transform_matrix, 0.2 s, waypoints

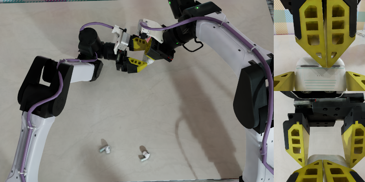R 432 -51 113, 7 64 -77, 98 -18 -6, 0. L 439 -43 86, -21 -98 3, -98 21 3, 59. Camera -10 -6 795, 42 -1 -91, -4 -100 -1
right matrix: 0.181 0.981 0.070 0.432 0.747 -0.184 0.638 -0.051 0.639 -0.063 -0.766 0.113; gripper: 0.000
left matrix: 0.031 -0.976 -0.214 0.439 0.021 0.214 -0.977 -0.043 0.999 0.026 0.027 0.086; gripper: 0.059

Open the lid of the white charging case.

right matrix: 0.201 0.975 0.097 0.431 0.774 -0.219 0.594 -0.091 0.600 -0.044 -0.799 0.128
left matrix: 0.022 -0.978 -0.208 0.440 0.027 0.208 -0.978 -0.041 0.999 0.016 0.031 0.090; gripper: 0.047
